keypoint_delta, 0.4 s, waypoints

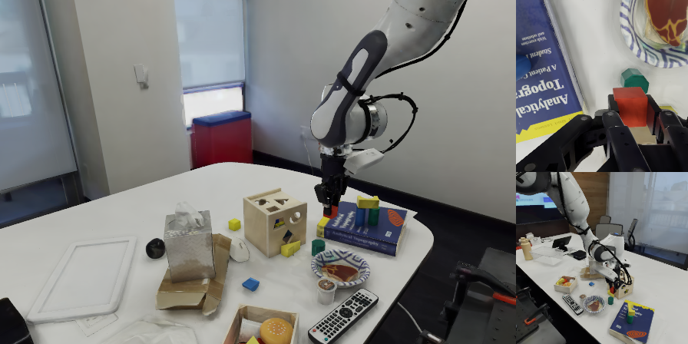R 195 456 872, -1 100 -1, -71 -1 -70, 29. Camera 599, -1 36 93, 100 2 0

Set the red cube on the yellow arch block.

R597461553473499487532500517
